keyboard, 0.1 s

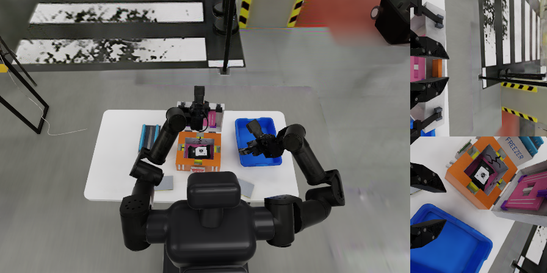R 222 1104 554, -30 87 40, 80 0 61, 51. L -2 1007 758, 4 61 79, 100 -1 -5, 34. Camera 1339, 2 87 49, 100 -2 0

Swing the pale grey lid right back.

L> w3 k1 x34
